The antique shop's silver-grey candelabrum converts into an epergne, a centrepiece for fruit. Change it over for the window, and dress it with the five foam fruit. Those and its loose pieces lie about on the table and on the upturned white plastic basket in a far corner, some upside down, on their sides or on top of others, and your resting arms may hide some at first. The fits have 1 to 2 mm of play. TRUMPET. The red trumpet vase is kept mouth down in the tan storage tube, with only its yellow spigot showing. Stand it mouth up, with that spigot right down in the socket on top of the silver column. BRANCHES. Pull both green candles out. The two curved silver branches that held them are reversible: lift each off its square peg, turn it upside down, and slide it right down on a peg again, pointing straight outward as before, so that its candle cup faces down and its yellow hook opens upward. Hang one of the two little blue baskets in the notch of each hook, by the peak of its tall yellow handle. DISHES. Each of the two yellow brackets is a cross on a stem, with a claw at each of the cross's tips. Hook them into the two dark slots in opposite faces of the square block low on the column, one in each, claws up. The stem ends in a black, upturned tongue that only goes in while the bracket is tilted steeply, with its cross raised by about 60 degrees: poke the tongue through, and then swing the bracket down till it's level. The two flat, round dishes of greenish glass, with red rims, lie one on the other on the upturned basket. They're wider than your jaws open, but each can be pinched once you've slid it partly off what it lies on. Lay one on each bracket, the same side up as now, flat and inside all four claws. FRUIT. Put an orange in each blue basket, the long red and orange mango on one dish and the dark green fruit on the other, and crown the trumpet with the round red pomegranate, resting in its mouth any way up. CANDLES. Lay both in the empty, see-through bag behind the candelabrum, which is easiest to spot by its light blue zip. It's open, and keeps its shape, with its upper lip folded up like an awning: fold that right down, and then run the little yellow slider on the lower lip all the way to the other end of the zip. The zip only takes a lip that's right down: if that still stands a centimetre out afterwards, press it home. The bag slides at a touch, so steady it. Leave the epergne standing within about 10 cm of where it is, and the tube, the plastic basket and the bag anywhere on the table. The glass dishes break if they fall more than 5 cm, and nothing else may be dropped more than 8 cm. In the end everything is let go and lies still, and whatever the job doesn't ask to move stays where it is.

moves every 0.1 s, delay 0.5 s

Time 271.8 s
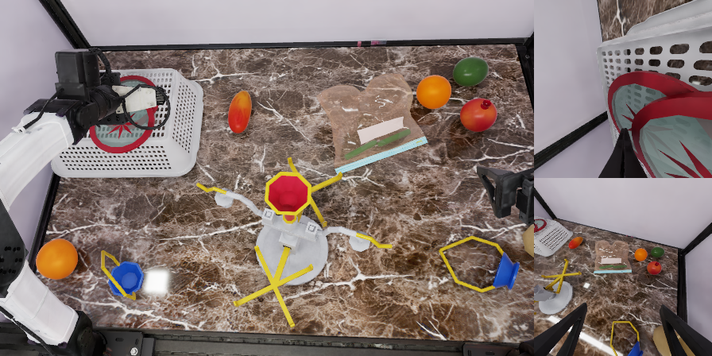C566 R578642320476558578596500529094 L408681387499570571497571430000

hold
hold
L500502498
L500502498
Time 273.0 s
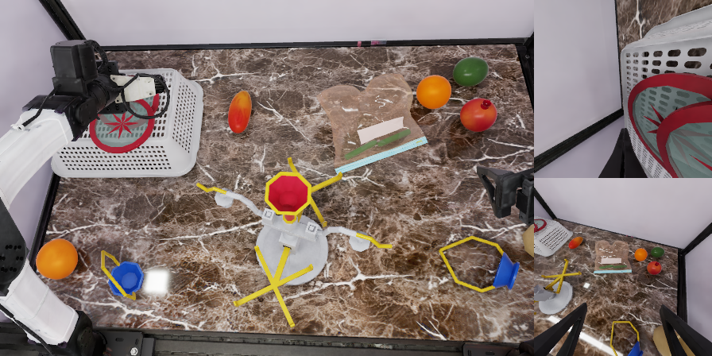C566 R578642320476558578596500529094 L409675392500564577497577436000

L499502498
L506497488501497503540
L512491478503494505540
L519480456508488509540
L525460442516484512526
L521454429521480511521
L509450428526476510509
L493456428529472507500
L483462426530470505500
L487484432531470502500
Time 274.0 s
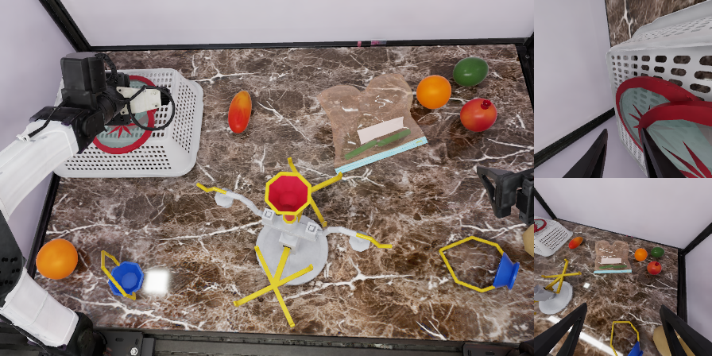C566 R578642320476558578596500529094 L412677383494564576494576435048

L493501439532470500500
L498521463529474498500
L499530483525477496500
L491516503521482494500
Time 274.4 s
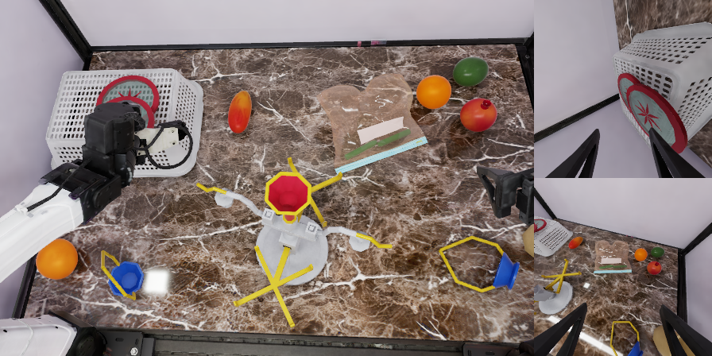C566 R578642320476558578596500529094 L419668359479547585491586450063

L487499511518487492500
L488483509516491491500
L490482505512493494500
L494490500507495497500
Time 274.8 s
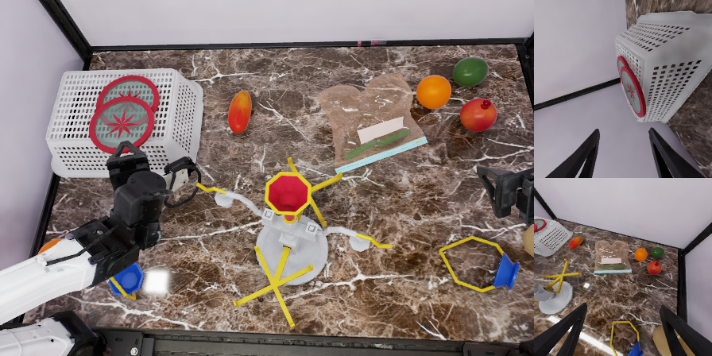C566 R578642320476558578596500529094 L421674342462527589491594468063

L496494498504496499500
L495497497503496500500
L495498497502496501500
L496499497502496501500
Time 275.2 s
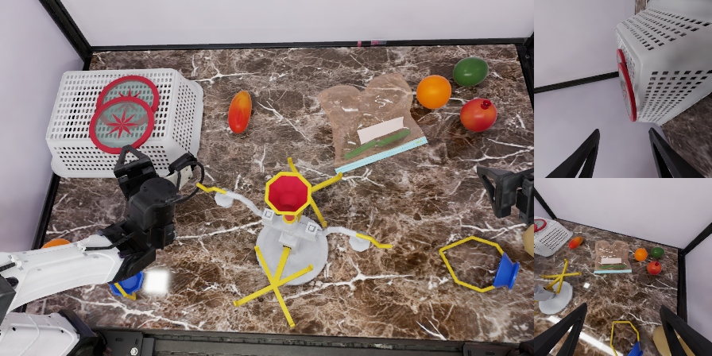C566 R578642320476558578596500529094 L419678344455518587499598479063

L497501497
L498501498
L499501499
hold
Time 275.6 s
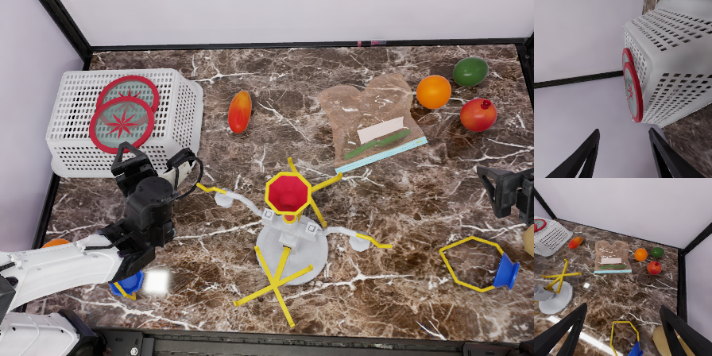C566 R578642320476558578596500529094 L419676345454516587502599483063

hold
hold
L498503503
L495506505
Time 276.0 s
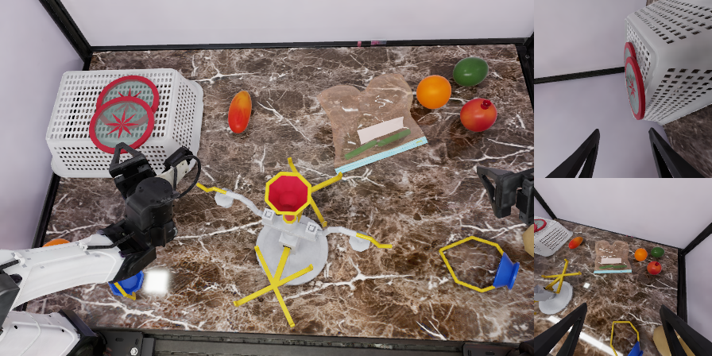C566 R578642320476558578596500529094 L417675344451514586501599485063

L489509512
L485511518
L485508525500503499500
L489504528501504498500
L495499526502506497500
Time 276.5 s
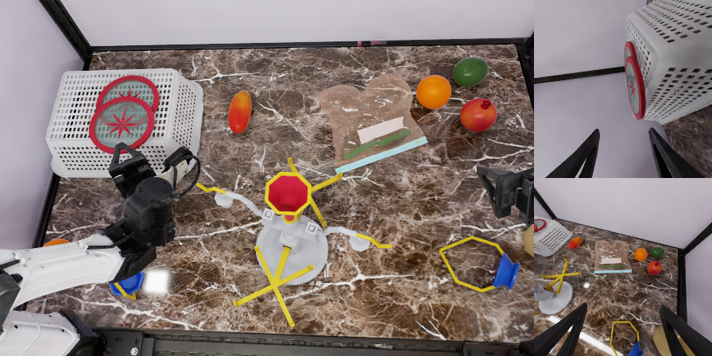C566 R578642320476558578596500529094 L417676344451514586501599485063

L500496523503506497500
L506491519504506497500
L508489515504505497500
L509489513504504497500
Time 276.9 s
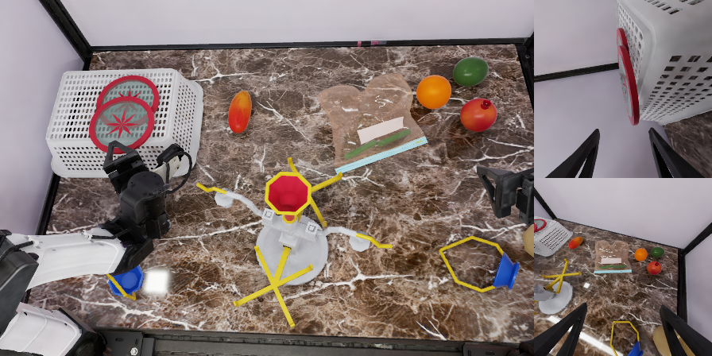C566 R578642320476558578596500529094 L410680349447515584500598482063

L508489511504503497500
L507490510504503497500
L507490510503503497500
L506492508503503498500
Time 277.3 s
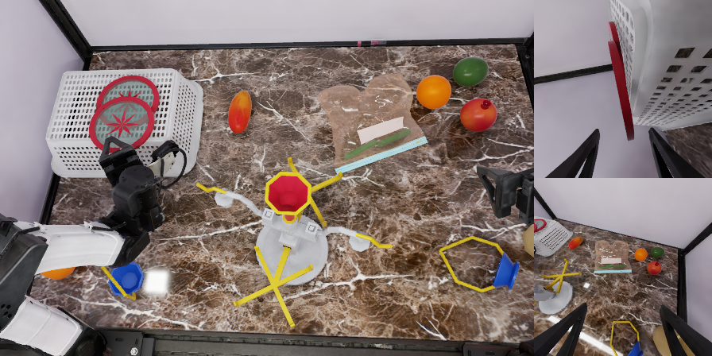C566 R578642320476558578596500529094 L408683352448516584499598481063

L503495505
L501498502
hold
hold
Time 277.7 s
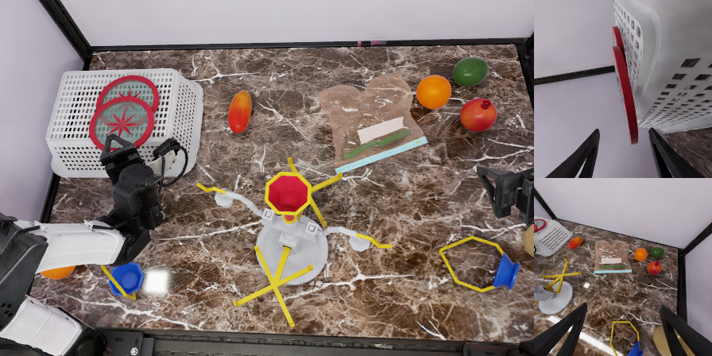C566 R578642320476558578596500529094 L409681353450516585500598482063

L500500500500500500460
L499500500500499500460
L499500500500499500460
L499500500500499500475
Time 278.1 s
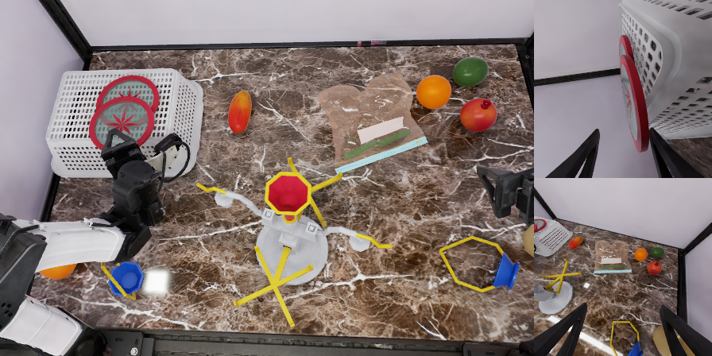C566 R578642320476558578596500529094 L410680355452515586501599484063

L499499500500499500482
L499500500500500500494
L499500500500500500494
L500500500500500500494
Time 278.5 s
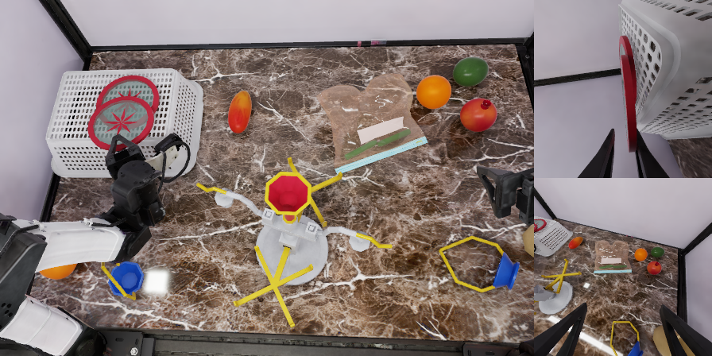C566 R578642320476558578596500529094 L410680355452515587501599484021

L500499500
L499500500
L499500500
hold
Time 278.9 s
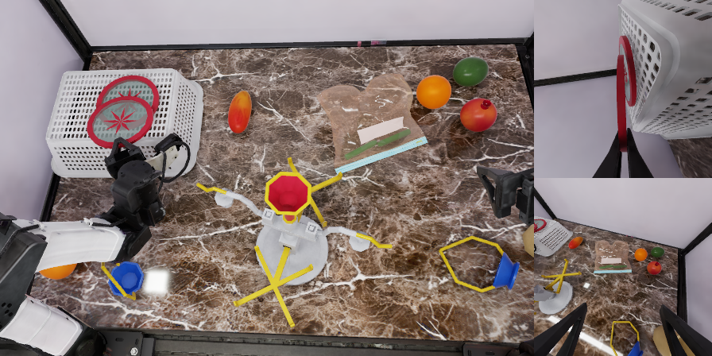C566 R578642320476558578596500529094 L410680355452515586501599483007

L500492498
L500485495
L500478494
L500471492
L510474501502506497493
L520479509503512495493
L540485520503523493493
L556487527502533492493
L569484531504539491493
L575482534506542490493
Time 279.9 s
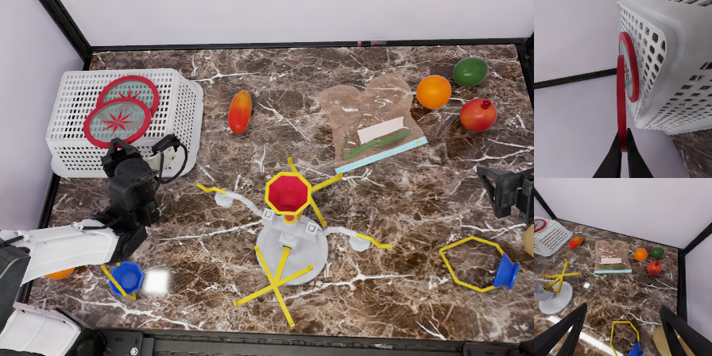C566 R578642320476558578596500529094 L409677354452517586499598480007

L579482533507544491493
L579479531510544491493
L580470527514545491493
L582464523518546490493
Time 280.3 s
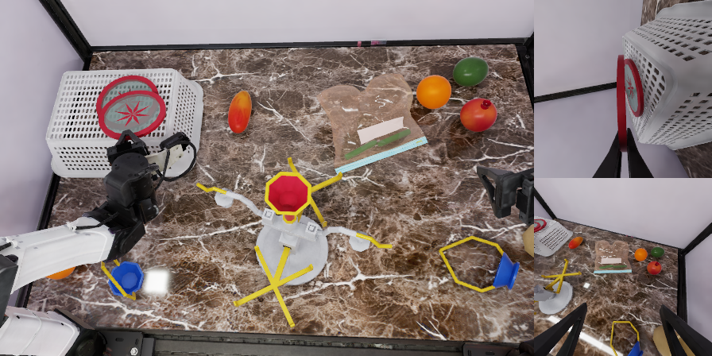C566 R578642320476558578596500529094 L418675358470521593500598478007

L584460515521549490493
L584456508524551491493
L579457495526553492493
L575457484528554493493
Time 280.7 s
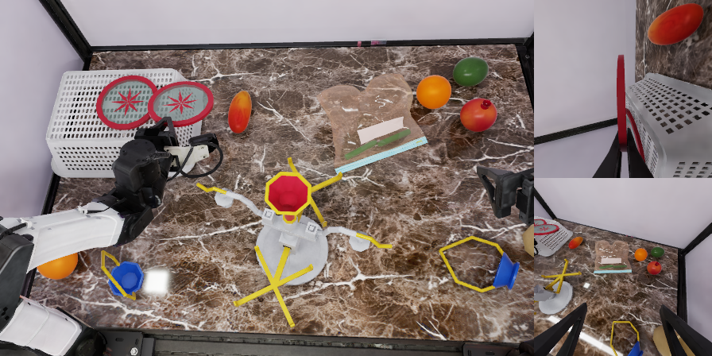C566 R578642320476558578596500529094 L437679367507526596497597474007

L569462467527555493493
L565467454525556494493
L560473440520554495493
L554478432515552495493
